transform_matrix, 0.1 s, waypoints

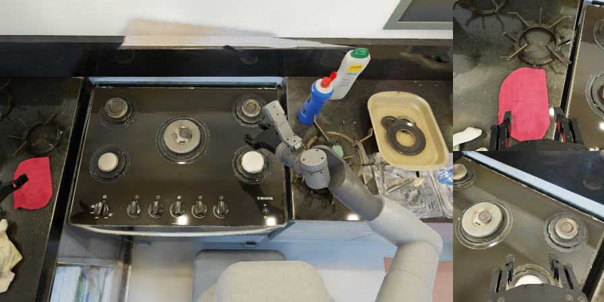R 507 -10 171, 66 49 -57, 59 -81 -1, 50. L 355 693 144, 63 23 -74, 34 -94 0, 60. Camera 119 70 982, 37 0 -93, 1 -100 0
right matrix: 0.467 0.592 0.657 0.507 0.328 -0.806 0.493 -0.010 0.821 -0.015 -0.571 0.171; gripper: 0.050
left matrix: 0.694 0.344 0.632 0.355 0.252 -0.939 0.234 0.693 0.674 -0.003 -0.738 0.144; gripper: 0.060

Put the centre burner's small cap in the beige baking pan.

right matrix: 0.466 0.616 0.635 0.527 0.332 -0.787 0.520 0.073 0.820 -0.031 -0.571 0.124
left matrix: 0.696 0.346 0.629 0.355 0.255 -0.938 0.234 0.693 0.671 -0.003 -0.741 0.144
